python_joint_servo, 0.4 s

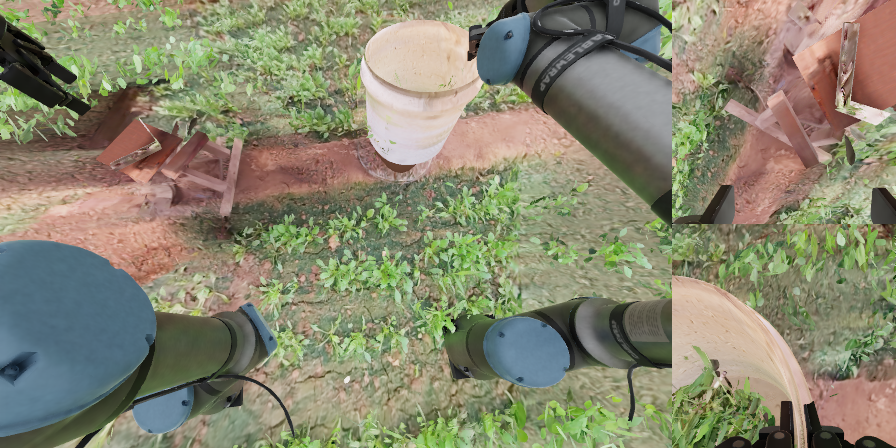R joints -83 -91 -101 -49 94 9, 615 -373 336, 49 12 -86, 0 -99 -13, 9. L joints -58 -91 -76 -106 75 -87, 510 409 427, 10 -20 -97, 88 47 -1, 87. Camera 70 -10 775, 37 -1 -93, -11 -99 -3
right.servo_j([-1.451, -1.584, -1.771, -0.859, 1.647, 0.165])
right.gripper.move(0.009)
left.servo_j([-1.018, -1.580, -1.321, -1.850, 1.316, -1.511])
left.gripper.move(0.087)

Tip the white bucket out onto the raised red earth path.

right.servo_j([-1.441, -1.594, -1.783, -0.859, 1.628, 0.215])
right.gripper.move(0.000)
left.gripper.move(0.088)
